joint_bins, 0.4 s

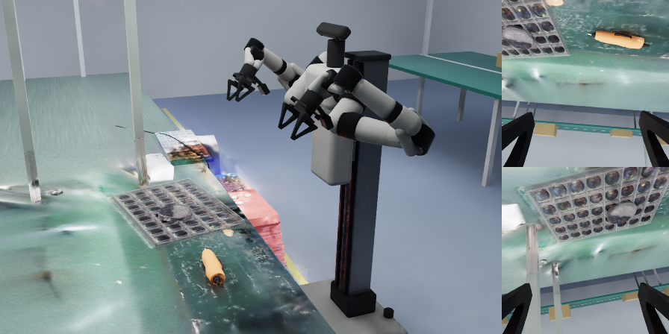R joints 51 76 112 -137 20 -70 -79, 275 -242 356, 57 17 -80, -5 98 18, 90. L joints 51 75 115 -137 21 -69 -86, 272 256 366, 62 -6 -78, -1 100 -9, 89. Camera 916 1698 826, -32 -88 -34, -94 34 0

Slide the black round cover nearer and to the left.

95 75 48 119 64 111 184 253 107 55 87 113 74 105 162 253
